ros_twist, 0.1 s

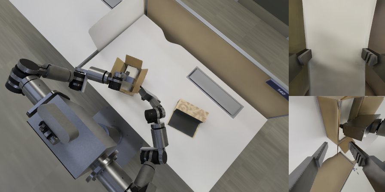R 450 9 193, 22 75 -63, -29 67 69, 40. L 444 181 63, 25 11 -96, 39 -92 0, 66. Camera 216 -236 1354, 17 17 -97, 71 -71 0

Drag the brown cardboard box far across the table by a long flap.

right_twist: {linear: {x: 0.009, y: 0.091, z: -0.055}, angular: {x: 0.07, y: 0.05, z: -0.07}}
right_gripper: {position: 0.040}
left_twist: {linear: {x: 0.001, y: -0.005, z: 0.180}, angular: {x: -0.01, y: -0.04, z: 0.00}}
left_gripper: {position: 0.025}
